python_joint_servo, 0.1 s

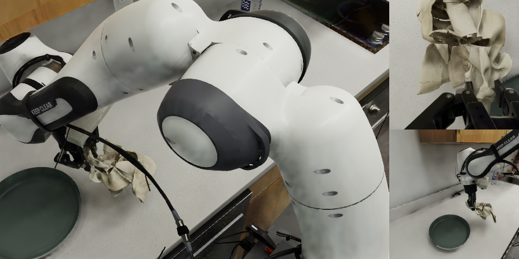R joints 6 28 2 -102 -4 116 -8, 583 71 319, -24 -8 -97, -32 95 0, 29. Camera 41 302 1113, 42 -46 -78, -74 -67 0
arm.servo_j([0.105, 0.496, 0.038, -1.781, -0.074, 2.030, -0.140])
arm.gripper.move(0.029)

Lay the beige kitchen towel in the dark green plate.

arm.servo_j([0.123, 0.584, 0.034, -1.582, -0.082, 1.817, -0.126])
arm.gripper.move(0.000)
